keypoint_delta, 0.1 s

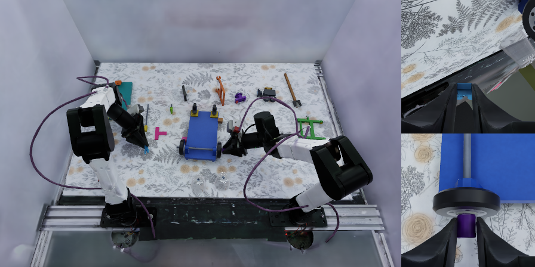R 87 871 437, -91 40 8, 9 2 100, 17. L -225 854 456, 57 79 -21, 82 -54 19, 13. Camera 937, -1 86 50, 100 1 0

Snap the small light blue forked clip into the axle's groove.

R500500500501500517498500483 L503502502511484492536476506
